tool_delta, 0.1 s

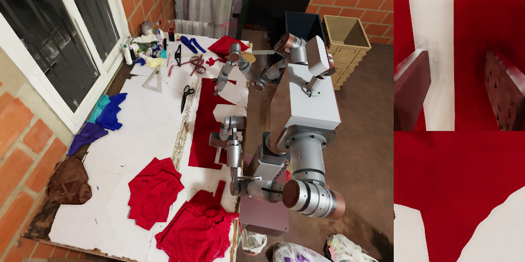R 136 1092 1075, -29 96 5, 19 1 98, 84. L 149 1165 626, 0 100 0, 98 0 -21, 33. Camera 1183, 0 83 55, 100 0 0

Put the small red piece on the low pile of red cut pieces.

R500500500500500500500 L500500503500500500498
